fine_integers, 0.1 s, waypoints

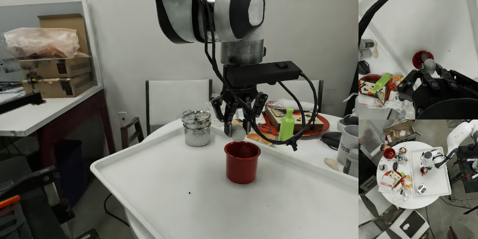R 600 -55 142, 0 1 -100, -86 51 1, 39. Camera 158 -363 403, 59 70 -39, 75 -66 -6
59981,-5515,14188,-15600,27256,154,3856

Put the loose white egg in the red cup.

61078,-6265,13782,-16894,26510,51,33
